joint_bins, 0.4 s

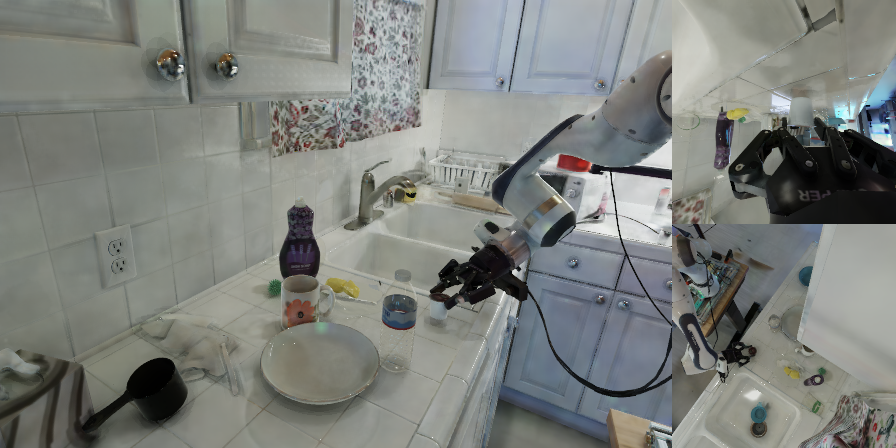R joints -42 25 -8 -119 69 107 -142, 496 -269 60, 59 65 -48, -73 68 1, 50. Camera 384 535 509, 40 -85 -34, -90 -44 3

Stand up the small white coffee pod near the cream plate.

128 128 128 128 128 128 128 29
